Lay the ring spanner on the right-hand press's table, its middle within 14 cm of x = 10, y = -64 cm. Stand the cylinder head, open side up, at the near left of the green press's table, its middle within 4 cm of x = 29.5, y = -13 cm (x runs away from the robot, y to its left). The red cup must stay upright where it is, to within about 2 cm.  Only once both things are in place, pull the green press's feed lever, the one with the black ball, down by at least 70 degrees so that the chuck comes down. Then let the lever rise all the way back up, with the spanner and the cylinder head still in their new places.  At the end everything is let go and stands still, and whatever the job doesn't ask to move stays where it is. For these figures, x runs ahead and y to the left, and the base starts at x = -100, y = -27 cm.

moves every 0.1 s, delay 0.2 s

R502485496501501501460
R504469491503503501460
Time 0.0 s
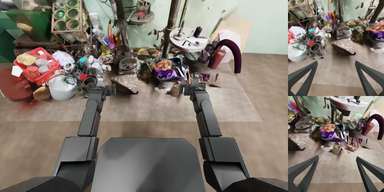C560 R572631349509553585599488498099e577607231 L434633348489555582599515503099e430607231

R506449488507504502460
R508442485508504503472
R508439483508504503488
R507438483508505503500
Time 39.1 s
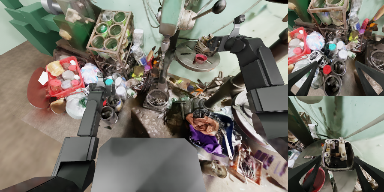C559 R600579384488543589599500513085e615573265 L436632349490556583599515502099e431606232

R505486502
R504486502
R504486502
R504488501
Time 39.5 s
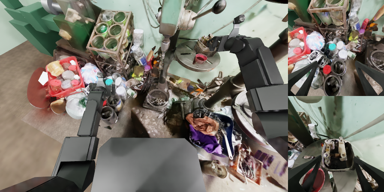C559 R600579384488543590599500513085e614573265 L436632349490556583599515502099e431606232

R503491500
R503493500
R503494500
R502495500
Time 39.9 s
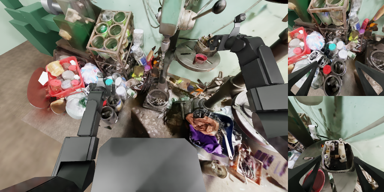C559 R600578385488542590599500513085e614573265 L436632349490556583599515502099e431606232

R501496500
R500497499
R500498499
hold
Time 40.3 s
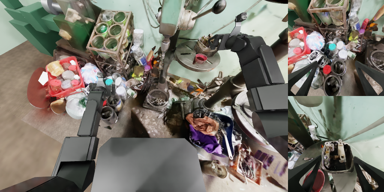C559 R600577385488541590599500513085e614573265 L436632349490556583599515502099e431606232

hold
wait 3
R497504509499498500500
R494507516498496500500
R494509520498497500500
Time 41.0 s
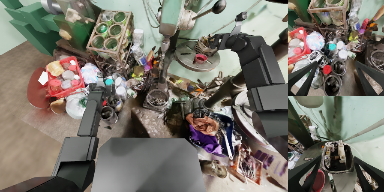C559 R600576385487540591599500514085e614572266 L436632349490556583599515502099e431606232

R491513516497497500500
R489516509496498501500
R492515507
R494513506
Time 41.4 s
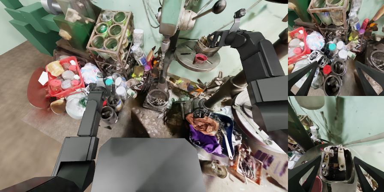C559 R599576390484541590598500517085e614569270 L436632349490556583599515502099e431606232

R493514506
R492514506
R492513506
R492513506
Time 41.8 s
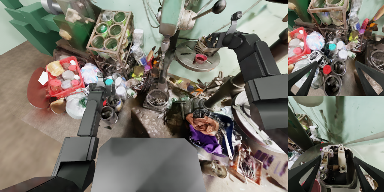C559 R599579392484541590599500517085e613569272 L436632349490556583599515502099e431606232

R492511505
R492509504
R493507503
R493505502
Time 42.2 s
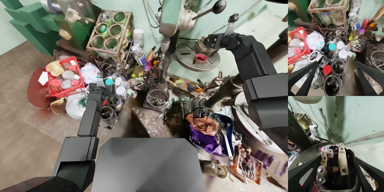C559 R599582393484541590599501517085e612569273 L436632349490556583599515502099e431606232

R493505502
R493505502
R493506502
R494504501
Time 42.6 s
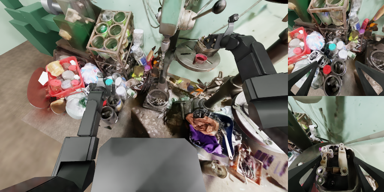C559 R599582394484541590599501517085e612569273 L436632349490556583599515502099e431606232

R497503500
hold
hold
hold
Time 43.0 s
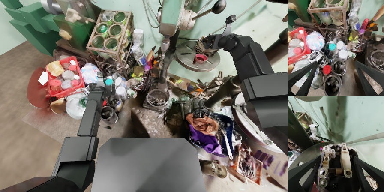C559 R597583394483542589598501518085e611569274 L436632349490556583599515502099e431606232

R500500500500500499460
R500500500500500500460
R500499500500500500460
R502499500500500500460
R502499500500500500460
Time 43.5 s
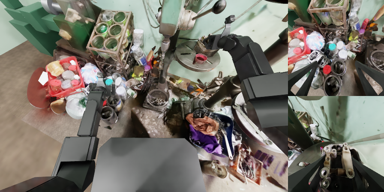C559 R597583394483542589598500519063e611569274 L436632349490556583599515502099e431606232

R502499500500500500460
R500494499500496500490
R498490498500492500490
R492483500501487500490
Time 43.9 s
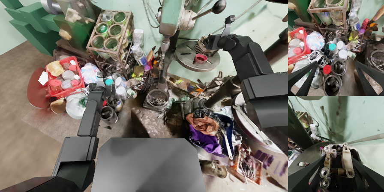C559 R597583394482542589598500520063e611569274 L436632349490556583599515502099e431606232

R488478503501483500490
R487472503502482500490
R492466503503483501490
R491464500504486502490
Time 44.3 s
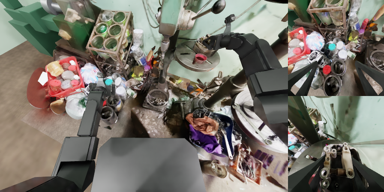C559 R593583392465546582592501539063e613564276 L436632349490556583599515502099e431606232

R497462500505492502490
R500463501507496501490
R500464505508498501490
R500464506508499501490
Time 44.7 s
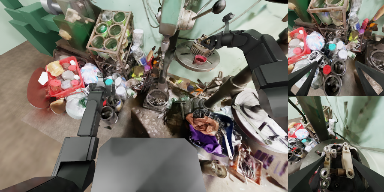C559 R589582390451549572584503555063e614559279 L436632349490556583599515502099e431606232

R500464507508499501490
R500464507508499501490
R500464507508500501490
R500469505506500501490
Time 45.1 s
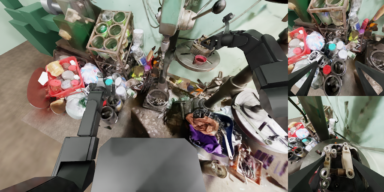C559 R589582390451548572584503555063e614558279 L436632349490556583599515502099e431606232

R499478502505499501490
R499489501
R500497500
hold
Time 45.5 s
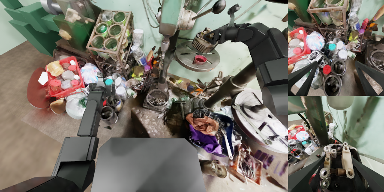C559 R589573391450544575583500555063e615557280 L436632349490556583599515502099e431606232

hold
hold
hold
hold
